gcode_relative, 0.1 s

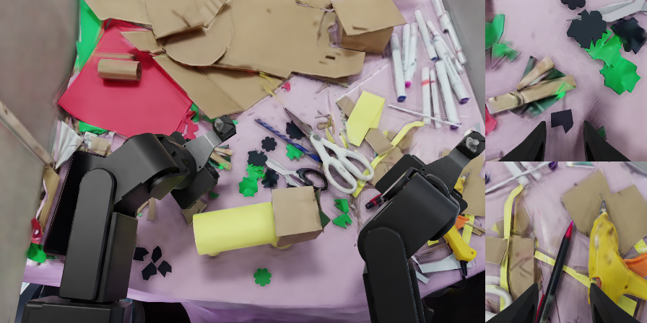R 491 -258 75, 43 -44 -79, -72 -69 -1, 41. L 527 76 26, 26 -38 -88, -81 -58 1, 30. Camera 288 38 657, 38 -3 -92, -1 -100 3

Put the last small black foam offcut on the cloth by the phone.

T1 G91 G1 X0.0 Y0.0 Z0.0 A0.0 B0.0 C0.0 S42.4
T2 G91 G1 X0.9 Y-0.6 Z-0.7 A0.6 B0.1 C-0.4 S31.0
